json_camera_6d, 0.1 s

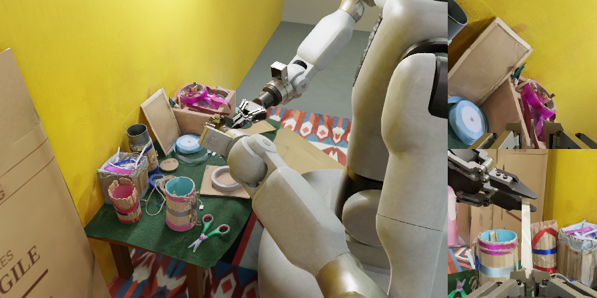R 19 -60 1086, -70 57 -44, -71 -44 55, 7. L -42 -69 1007, -33 -31 89, 42 -89 -16, 21. Camera 789, 0 -79 -62
{"right": {"position": [0.019, -0.060, 1.086], "rotation": [-0.124, -0.693, -0.710, -0.706, -0.441, 0.554], "gripper": 0.007}, "left": {"position": [-0.042, -0.069, 1.007], "rotation": [-0.842, -0.325, -0.431, 0.424, -0.892, -0.156], "gripper": 0.021}}

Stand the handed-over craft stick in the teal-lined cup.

{"right": {"position": [0.019, -0.060, 1.086], "rotation": [-0.124, -0.693, -0.710, -0.706, -0.442, 0.554], "gripper": 0.000}, "left": {"position": [-0.042, -0.069, 1.009], "rotation": [-0.842, -0.325, -0.431, 0.424, -0.892, -0.156], "gripper": 0.000}}
